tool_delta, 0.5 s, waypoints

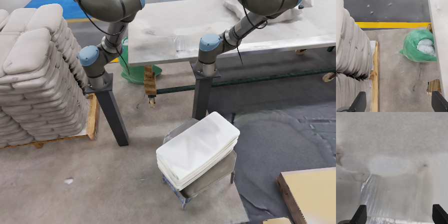R 213 424 1393, -10 90 42, 97 0 22, 88. L -577 404 1292, -9 87 48, 99 3 14, 87. Camera 843, -2 78 63, 100 3 0

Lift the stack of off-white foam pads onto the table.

R391400501526465452500 L492524519
